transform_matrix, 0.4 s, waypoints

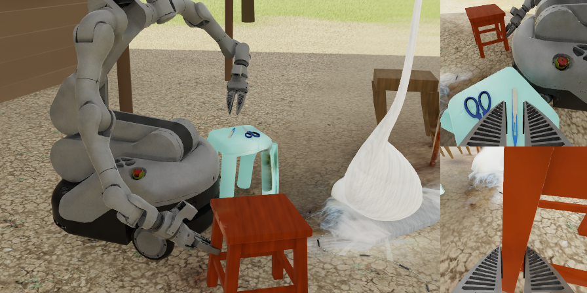R 456 -302 160, 56 56 -61, 71 -71 0, 38. L 283 435 425, 10 -71 -69, -99 -13 0, 28. Camera 971 -1676 1060, -32 88 -34, 94 34 0
right matrix: 0.433 0.705 0.561 0.456 0.426 -0.709 0.562 -0.302 0.794 -0.004 -0.608 0.160; gripper: 0.038
left matrix: 0.088 -0.991 0.098 0.283 -0.688 -0.131 -0.714 0.435 0.721 -0.004 -0.693 0.425; gripper: 0.028

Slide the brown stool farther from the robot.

right matrix: 0.430 0.705 0.564 0.456 0.426 -0.710 0.562 -0.303 0.796 -0.001 -0.605 0.161; gripper: 0.000
left matrix: 0.087 -0.991 0.097 0.283 -0.687 -0.130 -0.715 0.435 0.721 -0.004 -0.693 0.425; gripper: 0.032
